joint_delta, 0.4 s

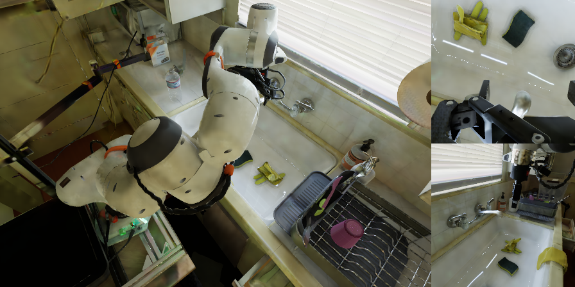R joints -76 58 104 -109 -59 92 15, 580 -11 418, 7 -2 -100, -36 93 -4, 88. Camera 60 -463 1006, 36 50 -79, 81 -59 0

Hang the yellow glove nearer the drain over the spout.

R322561548295482542247501
